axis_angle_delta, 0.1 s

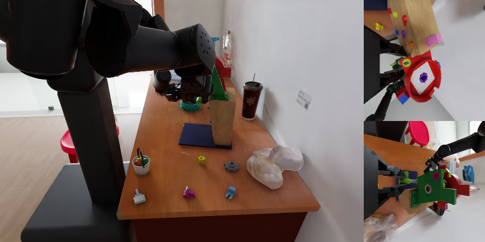R 394 -83 225, 15 69 -71, 98 -20 1, 20. L 412 18 211, 44 -83 35, -49 11 86, 38. Camera 307 -780 552, 3 86 -51, 100 -4 -1

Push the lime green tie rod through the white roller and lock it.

right position: 0.1 0.6 0.0; gripper: 0.0
left position: 0.0 0.0 0.0; gripper: 4.0
